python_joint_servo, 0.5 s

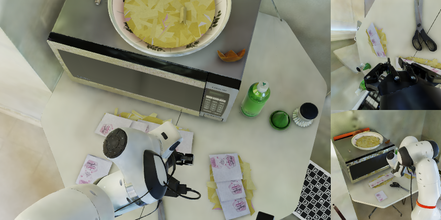R joints 2 26 -15 -124 -53 162 24, 601 -156 120, 24 -41 -88, -18 87 -45, 37. Camera 372 -212 1218, 31 14 -94, 38 -92 -2
arm.servo_j([0.039, 0.448, -0.269, -2.160, -0.933, 2.828, 0.422])
arm.gripper.move(0.037)

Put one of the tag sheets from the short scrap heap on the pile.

arm.servo_j([-0.016, 0.494, -0.245, -2.096, -0.947, 2.832, 0.228])
arm.gripper.move(0.036)
